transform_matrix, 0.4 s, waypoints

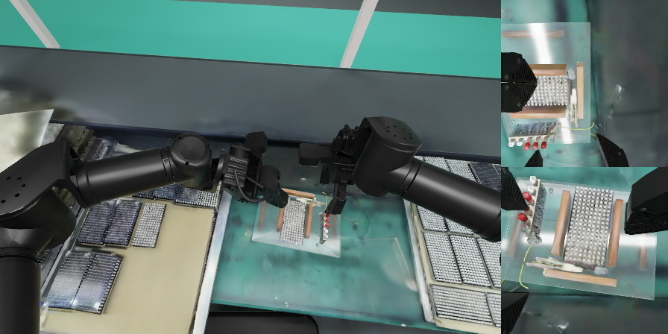R 448 -223 62, -18 6 -98, 98 -4 -18, 98. L 424 -86 91, 1 -41 -91, -18 -90 40, 0. Camera 163 -4 740, 50 1 -87, 1 -100 0
right matrix: 0.053 0.983 -0.178 0.448 0.997 -0.043 0.059 -0.223 0.050 -0.181 -0.982 0.062; gripper: 0.098
left matrix: 0.983 -0.184 0.005 0.424 -0.165 -0.896 -0.413 -0.086 0.081 0.405 -0.911 0.091; gripper: 0.000

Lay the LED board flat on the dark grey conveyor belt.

right matrix: -0.117 0.987 -0.114 0.434 0.993 0.116 -0.016 -0.210 -0.003 -0.115 -0.993 0.072; gripper: 0.097
left matrix: 0.983 -0.181 0.005 0.436 -0.163 -0.894 -0.418 -0.068 0.080 0.411 -0.908 0.096
